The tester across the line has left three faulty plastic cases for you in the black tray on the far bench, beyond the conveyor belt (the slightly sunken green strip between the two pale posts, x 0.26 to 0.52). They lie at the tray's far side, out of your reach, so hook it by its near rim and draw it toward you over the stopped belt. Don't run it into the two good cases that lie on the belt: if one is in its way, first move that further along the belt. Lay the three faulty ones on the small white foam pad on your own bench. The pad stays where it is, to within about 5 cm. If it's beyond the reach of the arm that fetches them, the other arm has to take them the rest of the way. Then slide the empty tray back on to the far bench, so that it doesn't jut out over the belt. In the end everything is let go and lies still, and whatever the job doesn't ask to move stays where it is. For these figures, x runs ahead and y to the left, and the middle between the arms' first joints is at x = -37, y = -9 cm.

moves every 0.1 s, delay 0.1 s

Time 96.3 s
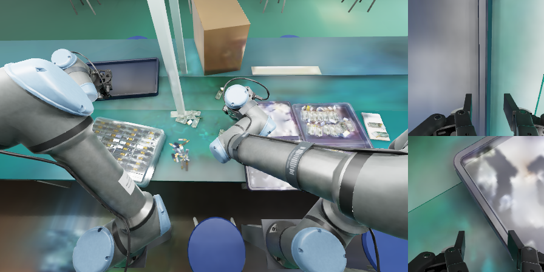C563 R536676361518592534589500454050 L372675408497594533509533406038

R452505451500484500500
R467504462500488500500
R480503478500493500500
R492501490
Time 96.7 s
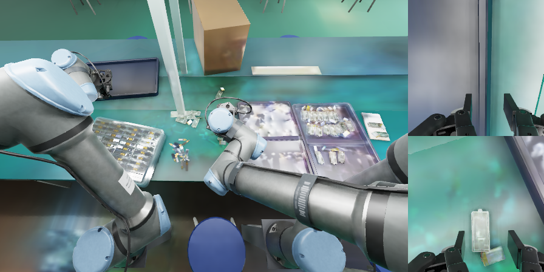C563 R523677346512592537595500469050 L372675408497594533509533406038

R497501498
hold
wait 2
R500506503
R501511505500501500500
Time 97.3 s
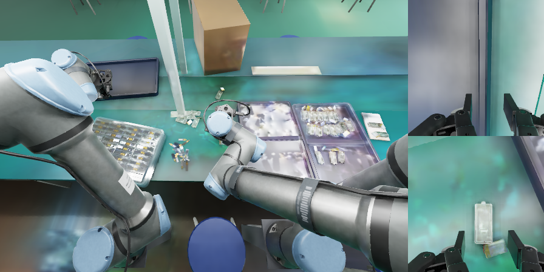C563 R522677345511592537595500470050 L372675408497594533509533406038

R502515507
R502515507
R502515508
R502515508500501500500
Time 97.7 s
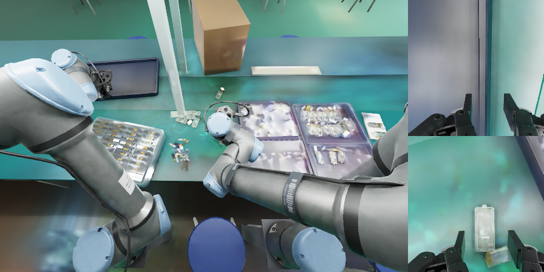C563 R523683348512592537595500469050 L372675408497594533509533406038

R502514507
R501511505
R501509504
R501506503
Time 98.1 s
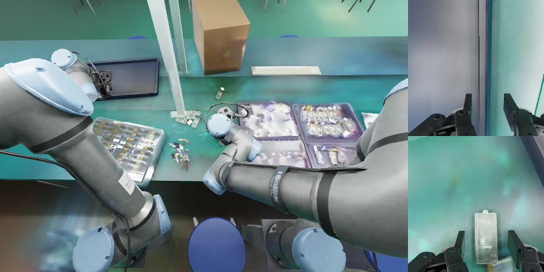C563 R523687350512592537595500468050 L372675408497594533509533406038

R501505503
R500502502
hold
R499500500500500499460
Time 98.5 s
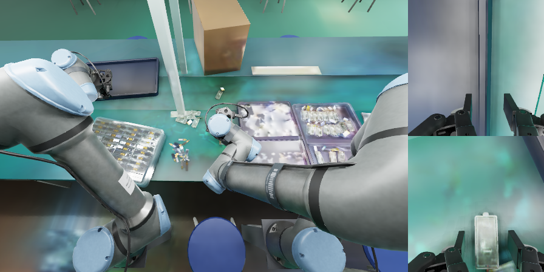C563 R523688351512592537595500468050 L372675408497594533509533406038

R500500500500500499460
R500500500500500500460
R500500500500500500467
R500500500500500500477
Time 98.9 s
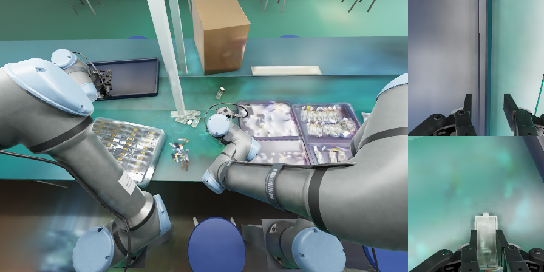C563 R523688351512592537595500468023 L372675408497594533509533406038

R501500500500500499477
R500493500500500500477
R500487500
R499482500
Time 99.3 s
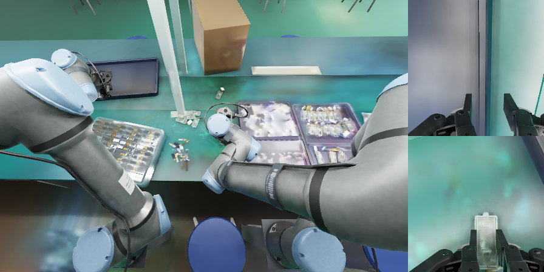C563 R524686350513592537595499468023 L372675408497594533509533406038

R499482501
R499486501
R500486500
R500485500
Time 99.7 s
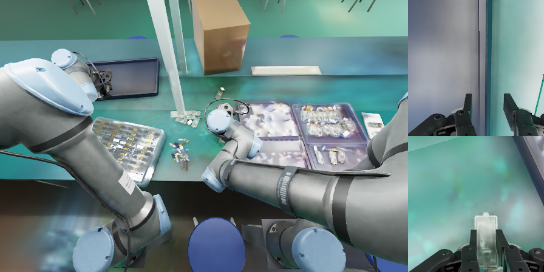C563 R524681351513592537595499468023 L372675408497594533509533406038

R500482500
R499482500
R500484500
R499490500
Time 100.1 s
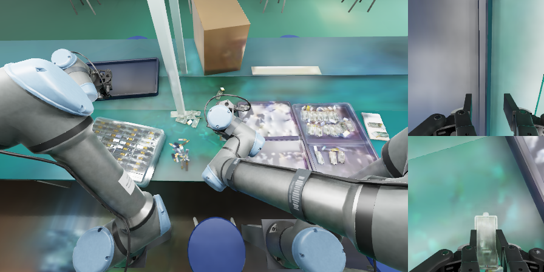C563 R524675350513592537595499468023 L372675408497594533509533406038

R499496500
R500499500
hold
R502498504
R509498513500504500490
R520496528500508500490
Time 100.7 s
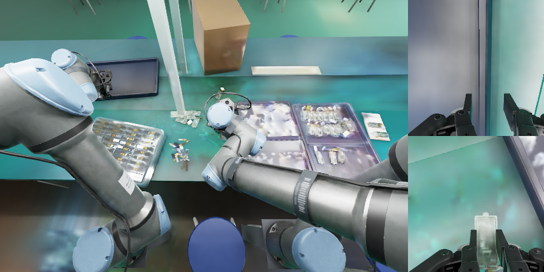C563 R524674352513592537595500468023 L372675408497594533509533406038

R534496542500513500490
R548495555500516500490
R564495563500519500490
R582495569500522500490
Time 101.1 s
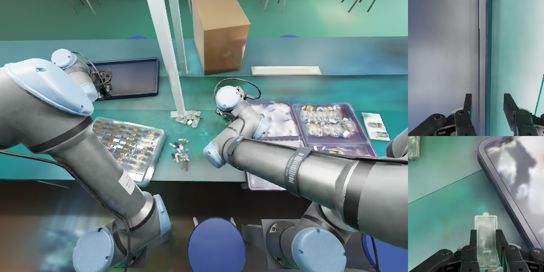C563 R540672370519592534587500450023 L371675408497594533509533406038

R601495571500525500490
R620496569500527500490
R638497562500528500490
R653498551499529500490
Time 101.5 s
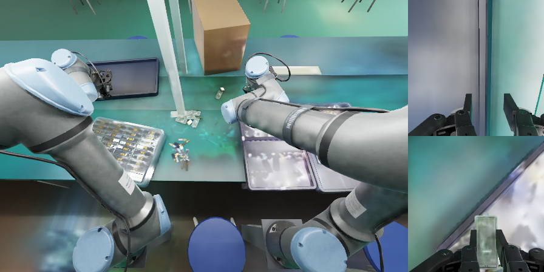C563 R588670398530592525562500422023 L371675408497594533509533406038

R602499529499519500490
R609500519499519500490
R628502508500521500490
R616501507500519500490
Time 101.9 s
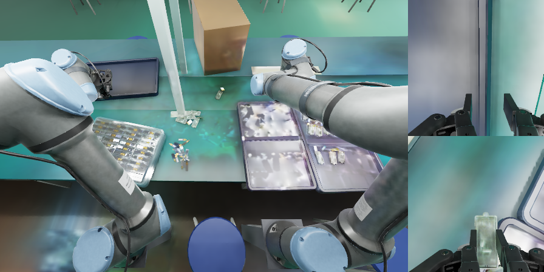C563 R626669405535592516543500410023 L371675408497594533509533406038

R615503494500518500490
R626503483499520500490
R613503484500518500490
R605504475500516500490
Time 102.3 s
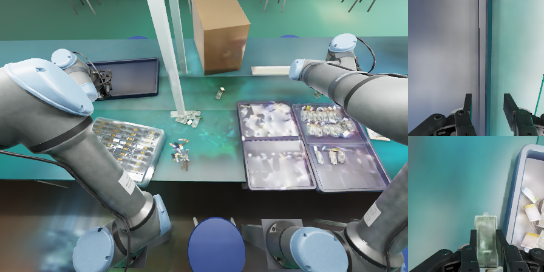C563 R670670402538592507519500402023 L371675408497594533509533406038

R609505464500517500490
R598504467500515500490
R584505463499513500490
R579504460499513500490
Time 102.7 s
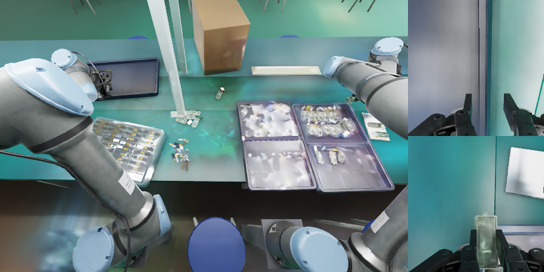C563 R705671389539592500500500400023 L371675408497594533509533406038

R597504448499516500490
R570505458500512500490
R543504472500507500490
R519503487
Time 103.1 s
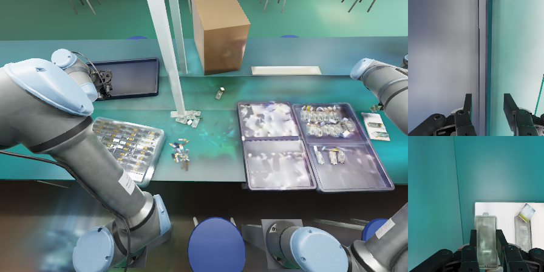C563 R729672376539592495487500401023 L371675408497594533509533406038

R504502497
R500502500
hold
hold
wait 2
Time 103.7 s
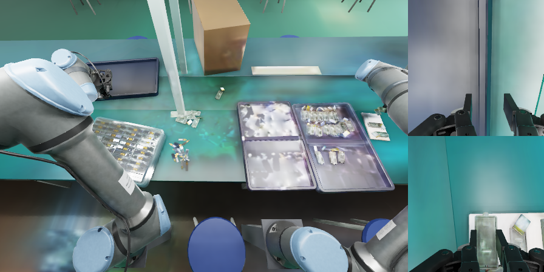C563 R730672375539592494486500401023 L371675408497594533509533406038

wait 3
R500506500 L499505502
R500512500 L499510503
R500517500 L499514505
R499518499 L500513505
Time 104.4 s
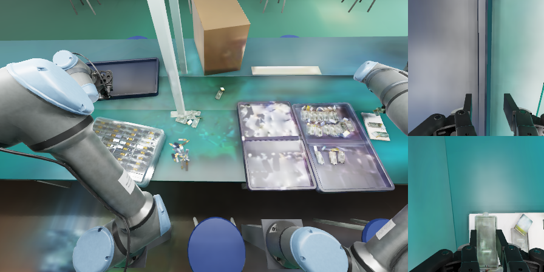C563 R730676376539592494486500401023 L371678408497595532509533406038

R500517499 L499514505
R500517499 L499513505
R500518500 L499514505
R499517499 L499512505
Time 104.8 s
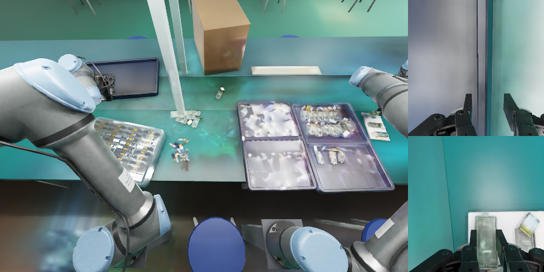C563 R730682376539592494486500401023 L371683410497595532509533406038

R500514499 L499511504
R500510499 L499508504
R500508500 L500506503
R500506499 L500504503
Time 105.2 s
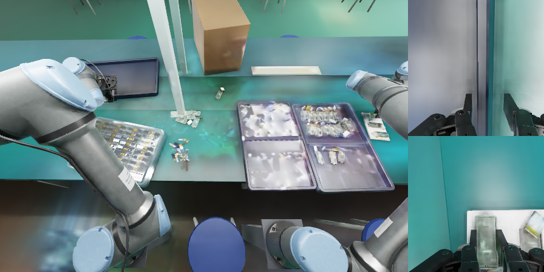C563 R730685376539592494486500401023 L371686411497595532509533406038

R499504499500500500515 L499501502
R499502499500500500515 L499498501
R500501499500500500515 L499497500500500500462
R500500500500500500510 L500497500500500500462
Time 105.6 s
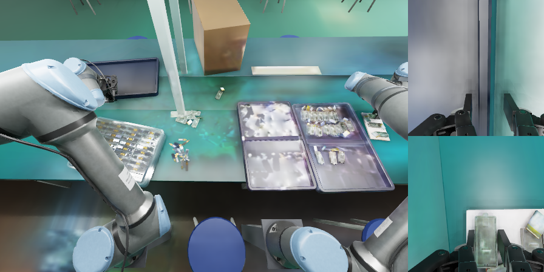C563 R730686375539592494486500401038 L371687411498595532509532406038

L499496501500500501462
L499496501500500501476
L499496500500500500483
L499495501500500500483
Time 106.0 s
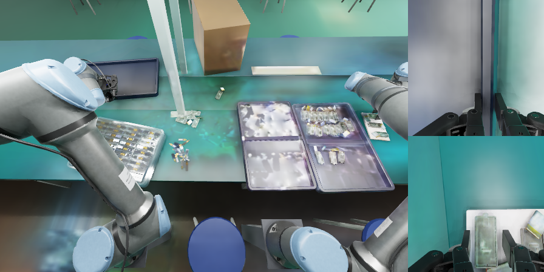C563 R730686375539592494486500401038 L371687411497595532509532406017

R500496500 L499490502501500500483
R500491500 L499485503
R500489500 L499486509
R501487501 L499491515
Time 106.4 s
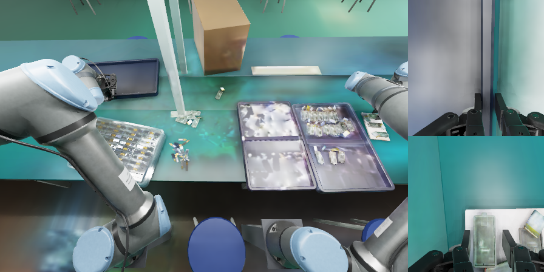C563 R730685375538592494486499401038 L371683413497595532509532406018

R500488501 L499496519
R500488501 L500499518
R501488501 L500499517
R501489501 L500498518
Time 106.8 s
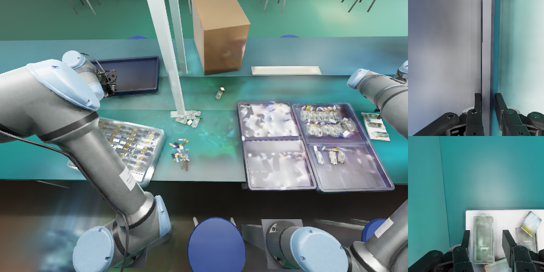C563 R730682375538592494486499401038 L371683418497595532509532406018

R501488501 L500498517
R500490501 L500498515
R501492501 L500499515
R501495501 L500499516
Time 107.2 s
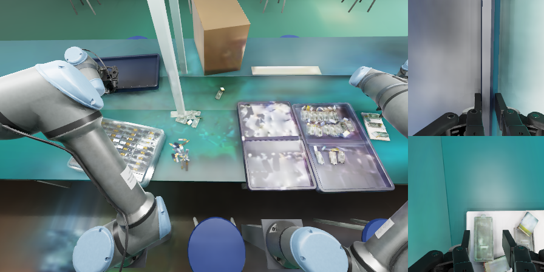C563 R730680375538592494486499401038 L371683423497595532509532406018

R501496501 L500499518
R500496501 L500498518
R500496501 L499498518
R500497501 L500498518
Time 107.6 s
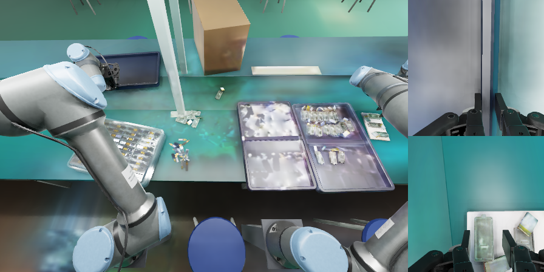C563 R730679375538592494486499401038 L371683429497595532509532406018

L500499517
L500499515
L499499515
L500498516
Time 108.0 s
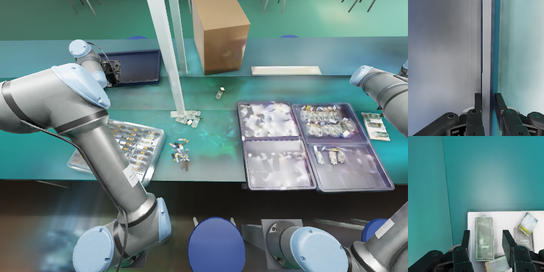C563 R730679375538592494486500401038 L371683435497595532509532406018

L500498517
L500498517
L499499517
L500499518
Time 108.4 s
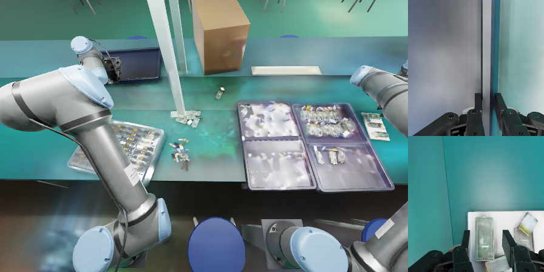C563 R730679375538592494486500401038 L371683441497595532509532406017

L500499518
L500498515
L500498515
L500498516
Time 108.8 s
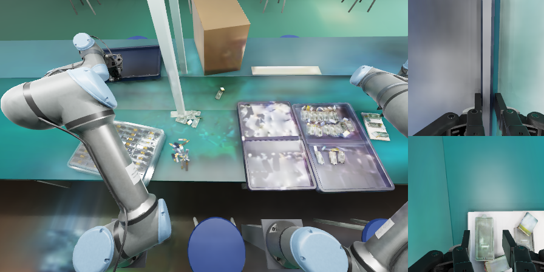C563 R730679375538592494486500401038 L371683447497595532509532406017

L500499518
L500499517
L500499517
L500498518
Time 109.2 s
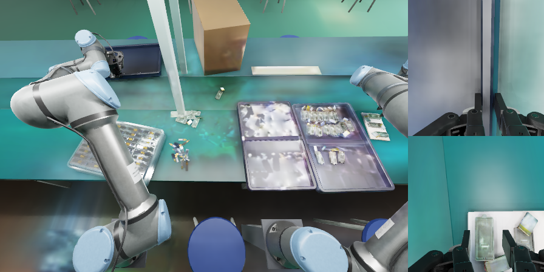C563 R730679375538592494486500401038 L371683452497595532509532406017

L500498518
L500498515
L500499515
L500499515
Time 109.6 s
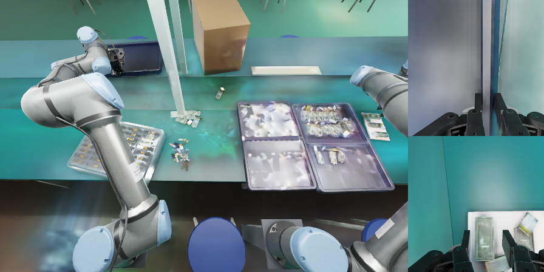C563 R730679375538592494486500401038 L371683458497595532509532406017

L500499518
L500499517
L500498518
L500498517
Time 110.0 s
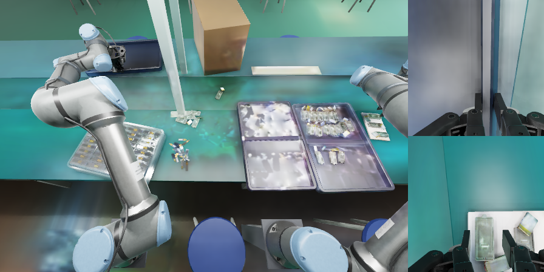C563 R730679375538592494486500401038 L371683463497595532509532406017

L500498518
L500499515
L500500512
L500500509
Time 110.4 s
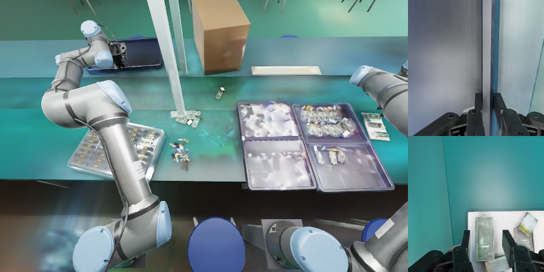C563 R730679375538592494486500401038 L371683469497595532509532406017

L500500506500500500521
L500499503500500500521
L500499501500500500521
R500499500 L500499500500500500514
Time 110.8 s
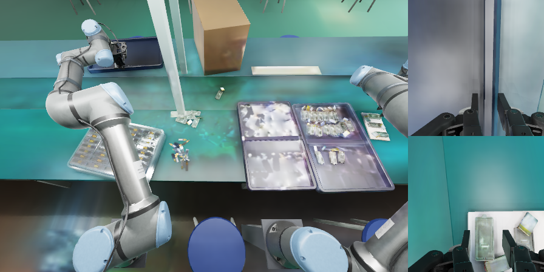C563 R730679375538592494486500401038 L371683470497595532509532406035

L500495498
L500491497
L500487496
L500486497
